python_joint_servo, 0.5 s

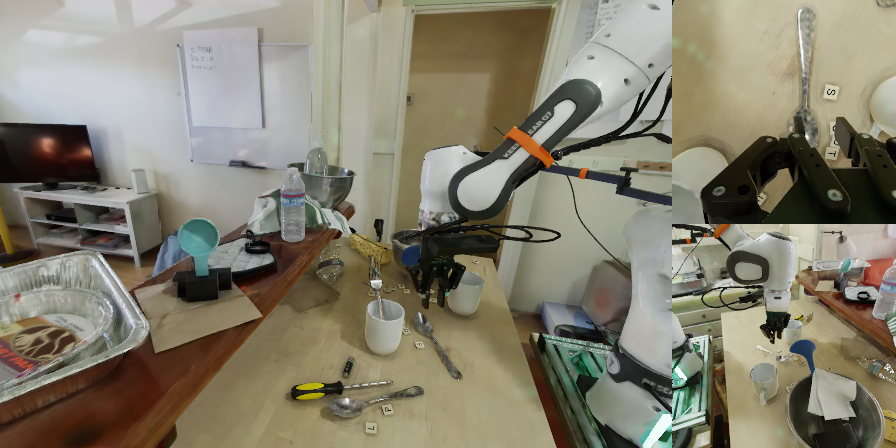R joints 8 -10 -25 -154 1 140 44, 371 -85 100, -7 11 -99, 87 48 0, 35. Camera 411 593 516, 27 -90 -34, -96 -29 3
arm.servo_j([0.148, -0.180, -0.430, -2.696, 0.016, 2.445, 0.776])
arm.gripper.move(0.035)

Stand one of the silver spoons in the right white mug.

arm.servo_j([0.169, -0.067, -0.483, -2.645, 0.190, 2.405, 0.581])
arm.gripper.move(0.036)
